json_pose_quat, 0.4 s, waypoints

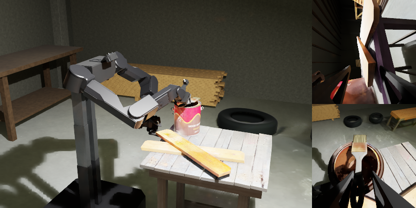R 594 222 221, 23 74 -63, 96 -29 1, 44. L 453 120 46, 79 -58 -19, -16 10 -98, 71. Base. Camera 1117 -1586 888, -35 87 -34, 93 37 0
{"right": {"position": [0.594, 0.222, 0.221], "rotation": [0.253, -0.724, -0.539, -0.350], "gripper": 0.044}, "left": {"position": [0.453, 0.120, 0.046], "rotation": [0.282, -0.352, 0.686, -0.570], "gripper": 0.071}, "base": [0.000, 0.000, 0.000]}

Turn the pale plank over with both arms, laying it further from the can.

{"right": {"position": [0.584, 0.182, 0.239], "rotation": [0.225, -0.719, -0.544, -0.369], "gripper": 0.045}, "left": {"position": [0.459, 0.120, 0.048], "rotation": [0.287, -0.352, 0.689, -0.564], "gripper": 0.072}, "base": [0.000, 0.000, -0.001]}
